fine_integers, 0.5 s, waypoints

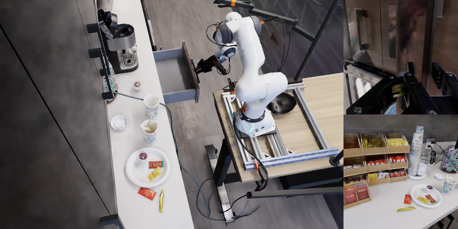R 162 -555 -121, 82 3 -57, 57 3 82, 32. Camera 563 839 1484, -9 -55 -83, -99 16 0
16213,-55462,-12127,16088,16826,8754,3179

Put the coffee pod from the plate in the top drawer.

11181,-55050,-7429,16136,16935,8736,3578
